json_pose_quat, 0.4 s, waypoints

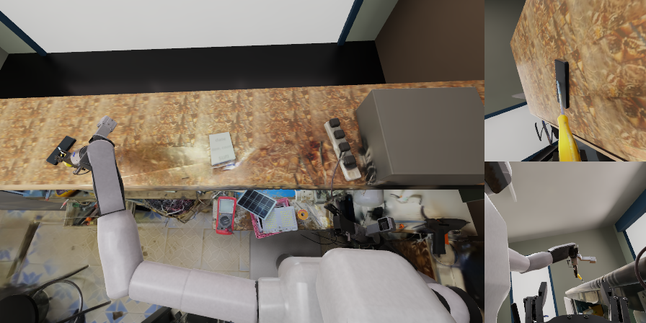R 206 -50 330, 19 76 63, 97 -7 -22, 70. L 372 839 431, 9 84 -54, -26 -50 -83, 28. Camera 133 197 1074, 35 6 -94, 2 -100 -6
{"right": {"position": [0.206, -0.050, 0.330], "rotation": [0.649, -0.376, -0.214, -0.626], "gripper": 0.070}, "left": {"position": [0.372, 0.839, 0.431], "rotation": [0.481, -0.866, 0.136, 0.023], "gripper": 0.028}}

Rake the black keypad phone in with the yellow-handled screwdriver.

{"right": {"rotation": [0.649, -0.375, -0.214, -0.626]}, "left": {"position": [0.365, 0.824, 0.429], "rotation": [0.477, -0.868, 0.138, 0.021], "gripper": 0.000}}
